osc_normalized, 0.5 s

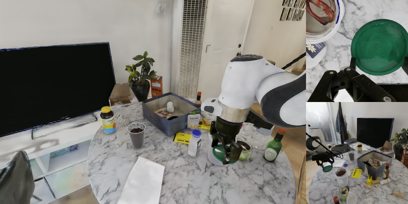R 386 157 164, 2 -1 -100, -80 59 -2, 75. Camera 264 596 583, 65 -61 -46, -69 -72 -2

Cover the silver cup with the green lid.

[0.203, -0.314, 0.072, 0.004, -0.001, -0.242, 0.22]
